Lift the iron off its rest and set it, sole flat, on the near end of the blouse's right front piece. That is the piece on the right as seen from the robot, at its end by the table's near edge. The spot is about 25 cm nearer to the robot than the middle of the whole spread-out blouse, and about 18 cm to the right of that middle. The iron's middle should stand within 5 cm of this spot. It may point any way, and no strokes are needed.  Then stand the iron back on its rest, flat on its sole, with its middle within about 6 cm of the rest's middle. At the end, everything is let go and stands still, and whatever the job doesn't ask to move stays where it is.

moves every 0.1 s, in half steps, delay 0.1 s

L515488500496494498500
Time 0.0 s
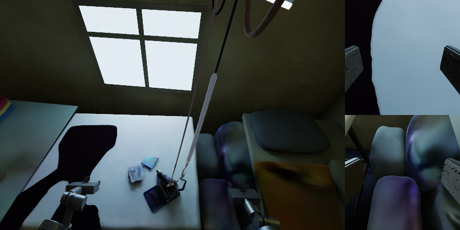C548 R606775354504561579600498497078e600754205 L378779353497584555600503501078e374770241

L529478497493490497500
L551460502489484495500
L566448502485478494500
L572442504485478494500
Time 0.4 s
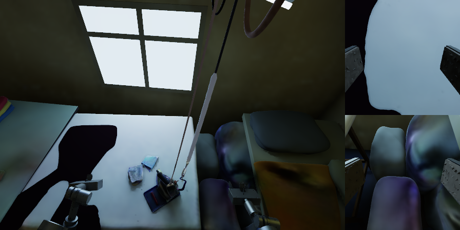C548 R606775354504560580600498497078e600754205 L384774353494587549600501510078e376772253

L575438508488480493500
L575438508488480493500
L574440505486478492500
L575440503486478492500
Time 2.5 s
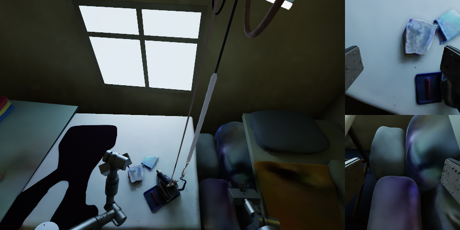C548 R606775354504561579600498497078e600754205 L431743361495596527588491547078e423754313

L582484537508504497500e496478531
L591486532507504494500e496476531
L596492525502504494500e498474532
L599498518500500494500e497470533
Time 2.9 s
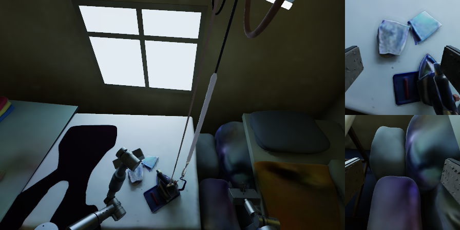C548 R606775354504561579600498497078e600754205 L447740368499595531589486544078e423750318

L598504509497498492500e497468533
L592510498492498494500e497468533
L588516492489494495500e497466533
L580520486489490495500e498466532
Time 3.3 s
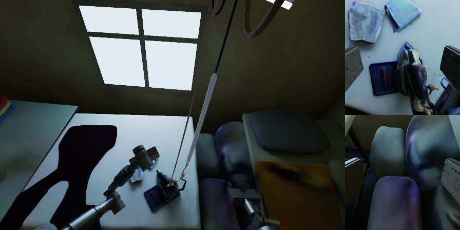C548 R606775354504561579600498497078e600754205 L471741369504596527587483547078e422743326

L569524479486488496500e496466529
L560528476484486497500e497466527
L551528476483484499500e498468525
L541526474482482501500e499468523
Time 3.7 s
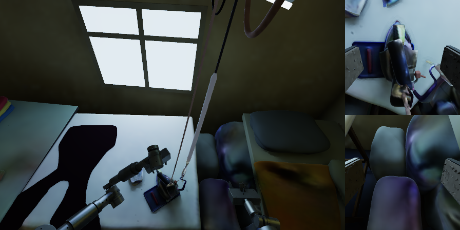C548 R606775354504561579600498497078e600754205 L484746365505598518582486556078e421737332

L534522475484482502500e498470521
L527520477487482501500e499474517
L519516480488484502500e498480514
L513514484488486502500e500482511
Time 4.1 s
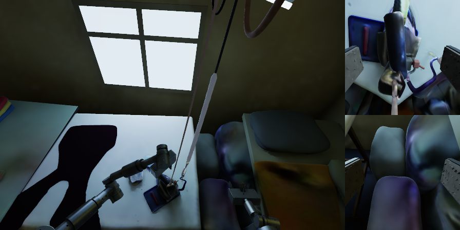C548 R606775354504561579600498497078e600754205 L493752359502600505572495570078e421730336

L509510489491490501500e499488508
L507504494496494500500e500492504
L503502499e501496503
hold
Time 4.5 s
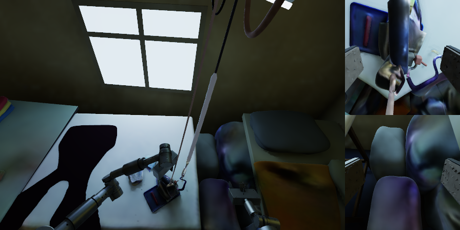C548 R606775354504561579600498497078e600754205 L494754357501600500567500574078e421728337

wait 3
L503532499e492516492
L510602491505498498500e475554472
L513650479506500496500e462582456
L506624474503502497500e467566460
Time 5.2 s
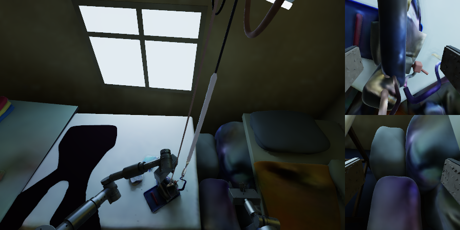C548 R606775354504561579600498497078e600754205 L496767356502600503566496575078e418733335

L500556485e484530480
L498512495
hold
hold
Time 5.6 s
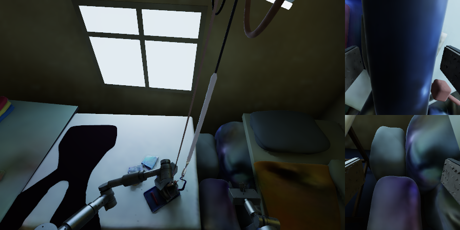C548 R606775354504561579600498497078e600754205 L496779353502600503567496575078e415741331

hold
L500500500500500500460
L500500500500500500460
L500500500500500500460
L500500500500500500460
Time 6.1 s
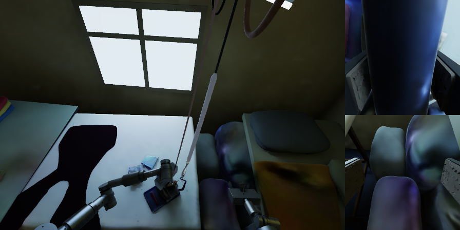C548 R606775354504561579600498497078e600754205 L496779353502600503567496575039e415741331

L500500500500500500466
L500500500500500500466
L500500500500500500466
L500494500
L500490500
L500482500
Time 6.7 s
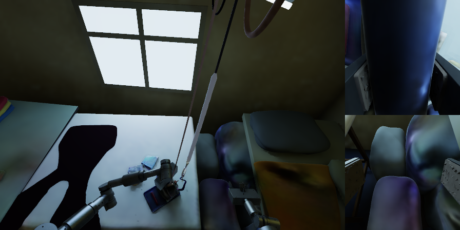C548 R606775354504561579600498497078e600754205 L496779353502600503567496574035e415741330

L502474501
L497460501
L494450500
L484434496
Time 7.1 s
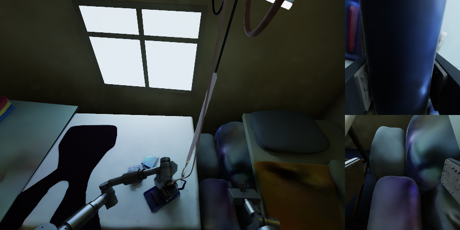C548 R606775354504561579600498497078e600754205 L496775353502600503567497574035e416739332

L474424494
L459420489
L447420486
L442428484
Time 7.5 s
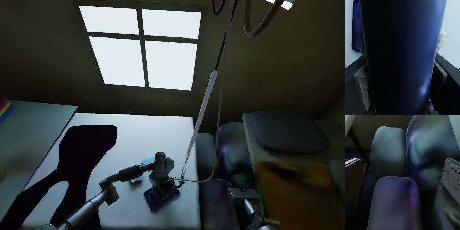C548 R606775354504561579600498497078e600754205 L491759351503600503567496574035e416735335

L439436485
L466466492
L494490500
hold
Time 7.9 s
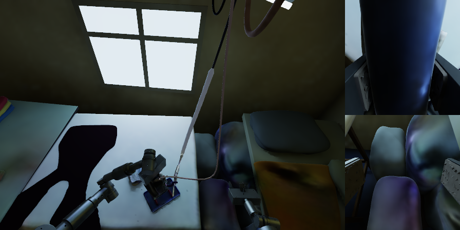C548 R606775354504561579600498497078e600754205 L479747348502600503567497574035e413734337

hold
hold
L495502502499500497490e494506500
L476512505497500497490e477520493
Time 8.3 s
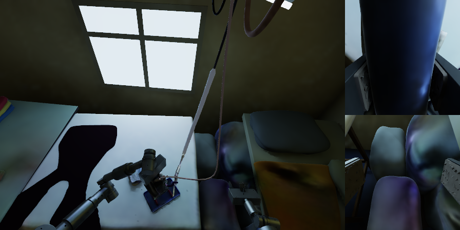C548 R606775354504561579600498497078e600754205 L479747348502600503567497574035e413734337

L449526507494502493490e455540483
L423536507491502490490e432556471
L398546505491500490490e414568457
L377556498491498490490e402574439
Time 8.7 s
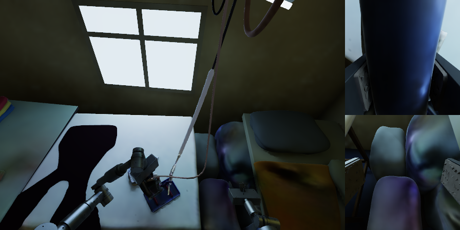C548 R606775354504561579600498497078e600754205 L467752349509600498568495573035e402743331

L358560488493498491490e390576421
L341562476494496493490e383572403
L330560461497494497490e380562384
L323552445e379548371
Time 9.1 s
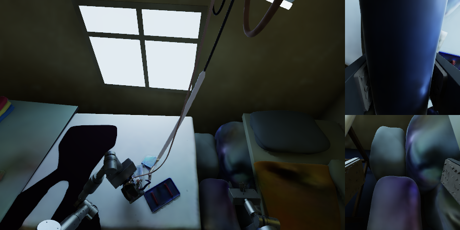C548 R606775354504561579600498497078e600754205 L435764346515599495567493574035e379758314

L323542430500494504490e384532362
L330530420502494510490e395516358
L344518412503498512490e407502361
L363506412503498514490e421488369
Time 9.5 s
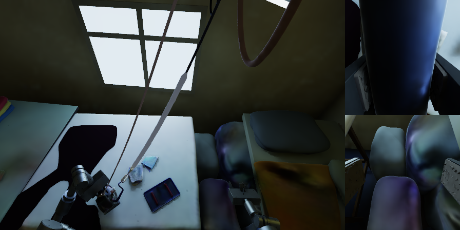C548 R606775354504561579600498497078e600754205 L399771331512599498566494575035e356764286

L383496416501500513490e435480386
L408492429501502513490e451478405
L434492446500500511490e466480431
L464494467500500506490e480486461
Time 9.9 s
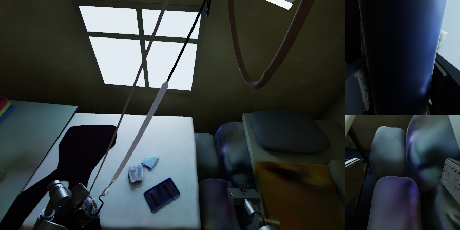C548 R606775354504561579600498497078e600754205 L378771316503600499567498575035e343761265

L486498487e493494486
L497500497
L500500500
hold
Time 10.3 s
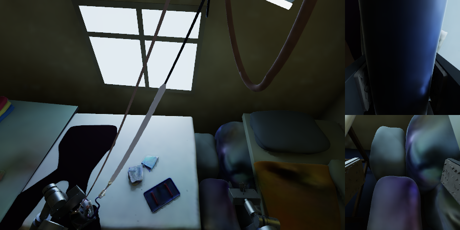C548 R606775354504561579600498497078e600754205 L374770313501600500566499575035e341759260

hold
hold
L500514500e499498482
L502548501e496490442
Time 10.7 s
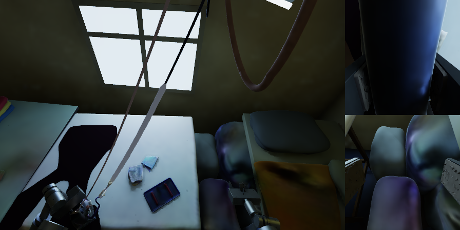C548 R606775354504561579600498497078e600754205 L374770313501600500567499574035e341759258

L501574498e498484412
L497564492e499484426
L495528491e499492467
L499504497
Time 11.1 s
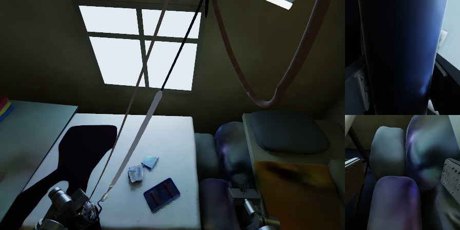C548 R606775354504561579600498497078e600754205 L374782313501600500567499574035e340756246

hold
hold
hold
L500500500500500500522
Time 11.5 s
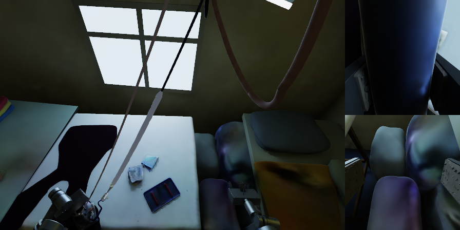C548 R606775354504561579600498497078e600754205 L374782313501600500567499574035e340756245

L500500500500500500522
L500500500500500500515
hold
hold
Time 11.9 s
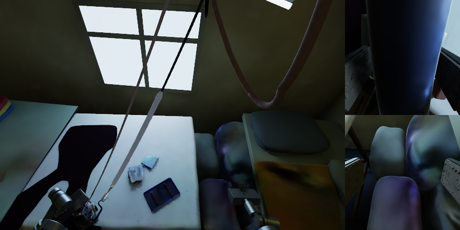C548 R606775354504561579600498497078e600754205 L373782313501600500567499575057e340756245

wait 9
L500500500500500500460
L500500500500500500460
L502500501500500500463
L501500498500500500465
